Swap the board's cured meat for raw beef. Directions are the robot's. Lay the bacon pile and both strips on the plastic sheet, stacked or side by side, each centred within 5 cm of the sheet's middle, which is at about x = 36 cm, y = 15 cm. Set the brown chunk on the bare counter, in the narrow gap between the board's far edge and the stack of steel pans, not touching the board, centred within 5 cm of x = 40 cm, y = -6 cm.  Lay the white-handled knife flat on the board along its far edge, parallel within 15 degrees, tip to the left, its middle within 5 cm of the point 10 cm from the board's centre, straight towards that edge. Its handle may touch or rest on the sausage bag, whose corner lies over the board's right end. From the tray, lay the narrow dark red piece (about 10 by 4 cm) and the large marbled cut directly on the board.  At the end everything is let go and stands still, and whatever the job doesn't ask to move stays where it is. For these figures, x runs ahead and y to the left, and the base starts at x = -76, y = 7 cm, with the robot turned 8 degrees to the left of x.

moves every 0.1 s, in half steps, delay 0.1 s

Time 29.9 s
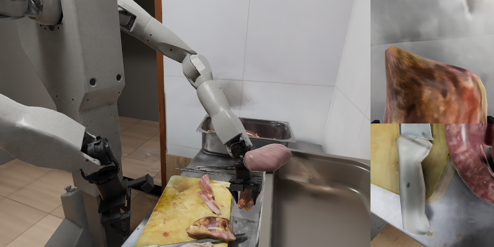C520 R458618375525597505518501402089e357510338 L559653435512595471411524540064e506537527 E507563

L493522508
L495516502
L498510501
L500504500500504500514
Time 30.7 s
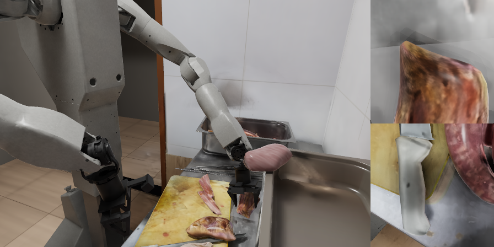C520 R458618375525597505518501402089e357510338 L557657436511595471411522541074e504539525 E507563

hold
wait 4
L500482504
L497468508
L496450515500498500495
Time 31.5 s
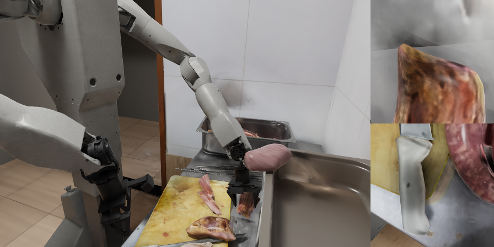C520 R458618375525597505518501402089e357510338 L556655436511595471412523542074e505538528 E507563

L503440525500498500495
L488446541499492503494
L474454554500486504500
L476472539500488504500
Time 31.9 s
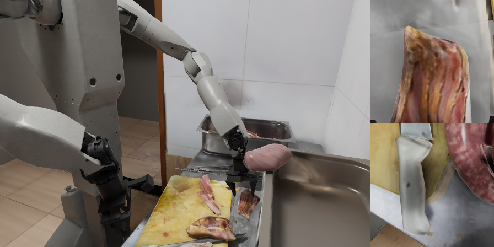C520 R458618375525597505518501402089e357510338 L554644441512595471410523538066e508534539 E507563

L464492547501488508500
L453496552500482509500
L439492550498482510500
L447496562501482508500
